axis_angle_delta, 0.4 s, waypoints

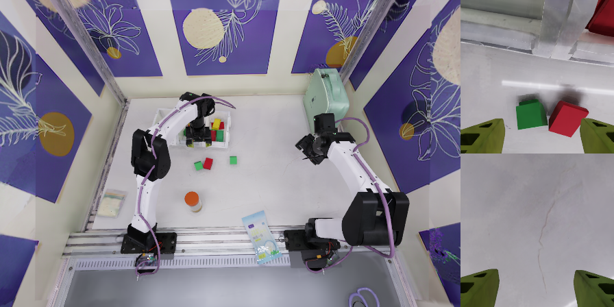R 317 -314 124, 41 -1 -91, -66 -69 -29, 50. L 385 127 87, -6 6 -100, 7 -100 -7, 50. Camera -112 -8 853, 51 0 -86, -2 -100 -1

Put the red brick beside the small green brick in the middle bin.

right position: 0.0 0.0 0.0; rotation: -0.28 -0.02 -0.96 0.1; gripper: 5.0
left position: -2.6 -2.4 0.3; rotation: -0.19 0.36 -0.91 12.6; gripper: 5.0
